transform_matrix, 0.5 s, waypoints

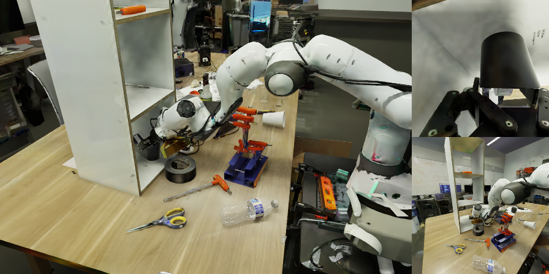R 857 -16 75, 66 -23 -71, 35 94 1, 63. Camera 258 896 726, 29 -82 -50, -94 -34 0
matrix: -0.664 0.346 0.662 0.857 0.256 0.938 -0.234 -0.016 -0.702 0.014 -0.712 0.075; gripper: 0.063

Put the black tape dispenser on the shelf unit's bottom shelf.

matrix: -0.656 0.334 0.677 0.869 0.235 0.943 -0.237 -0.010 -0.717 0.003 -0.697 0.061; gripper: 0.023
